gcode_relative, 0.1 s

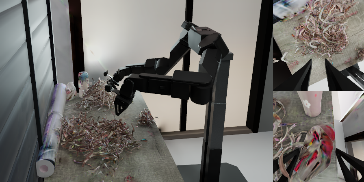R 540 -494 32, 65 7 -76, 10 -99 -1, 99. L 501 363 227, 34 -16 -93, -39 -92 1, 35. Camera 572 1780 848, -10 -93 -34, -99 11 0

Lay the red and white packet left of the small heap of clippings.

T1 G91 G1 X-0.5 Y-0.4 Z-3.8
T2 G91 G1 X0.0 Y0.0 Z0.0 A0.0 B0.0 C0.0 S36.4
